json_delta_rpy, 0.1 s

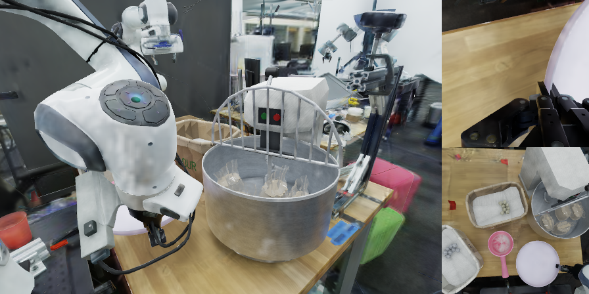R 306 -115 158, 6 44 -90, 17 88 44, 6. Camera 218 -506 508, 54 74 -40, 80 -60 -4

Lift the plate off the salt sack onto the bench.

{"arm": {"position": {"x": -0.4, "y": -0.3, "z": -8.6}, "rotation": {"roll": 0.0, "pitch": 0.1, "yaw": 0.0}, "grip": 0.00}}
